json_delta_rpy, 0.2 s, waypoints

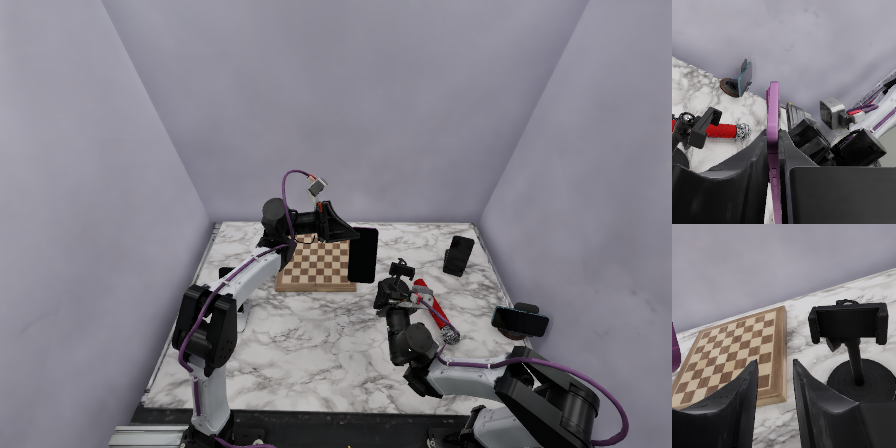R 328 -115 217, 99 0 14, 4 -94 -33, 27. L 393 -24 363, 0 -99 14, -81 8 58, 8. Camera -87 21 884, 70 0 -71, 0 -100 -1

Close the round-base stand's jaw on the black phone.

{"right": {"position": {"x": 9.2, "y": -40.5, "z": -34.5}, "rotation": {"roll": -16.5, "pitch": 5.4, "yaw": -18.4}, "grip": 0.30}, "left": {"position": {"x": 4.4, "y": -61.8, "z": 4.4}, "rotation": {"roll": 2.5, "pitch": -21.7, "yaw": -9.0}, "grip": 0.00}}
